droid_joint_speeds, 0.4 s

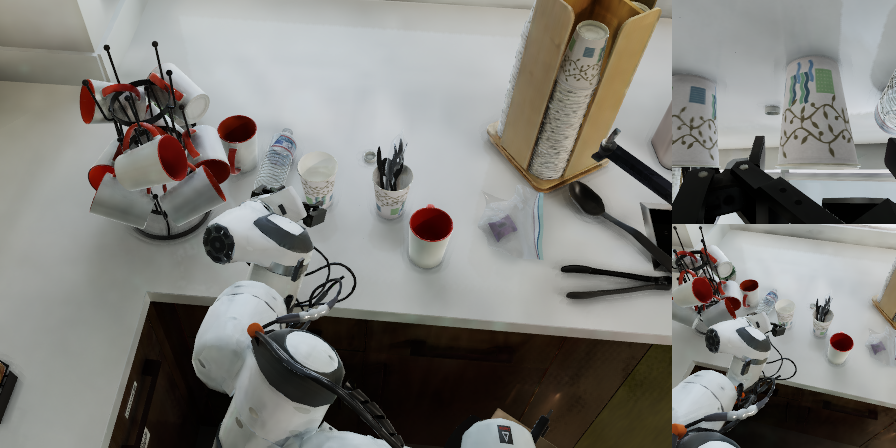R joints 35 61 -65 -108 -9 166 85, 655 -363 102, 17 -81 -56, 98 20 1, 88. Camera 19 321 1245, 37 -47 -80, -78 -62 0

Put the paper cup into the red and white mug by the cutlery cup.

[-0.01, -0.02, 0.01, -0.01, -0.10, 0.02, 0.07, 0.00]
